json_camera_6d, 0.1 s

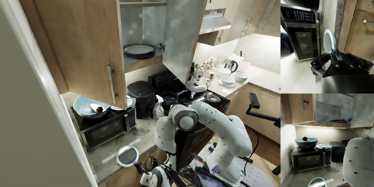R -42 543 1051, -63 -15 76, 21 91 36, 14. Camera 1061, 0 -81 -58
{"arm": {"position": [-0.042, 0.543, 1.051], "rotation": [0.749, -0.387, 0.538, 0.214, 0.910, 0.356], "gripper": 0.014}}

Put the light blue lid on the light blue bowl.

{"arm": {"position": [-0.041, 0.530, 1.041], "rotation": [0.751, -0.385, 0.536, 0.215, 0.911, 0.353], "gripper": 0.000}}
